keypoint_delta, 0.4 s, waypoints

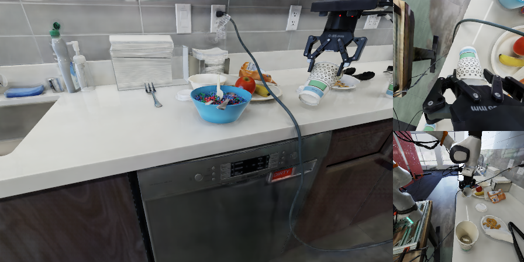R 389 137 590, -12 98 -13, -68 2 73, 75. Camera 248, 0 50 87, 100 0 0

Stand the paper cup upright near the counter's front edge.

R438488437589490566589494579
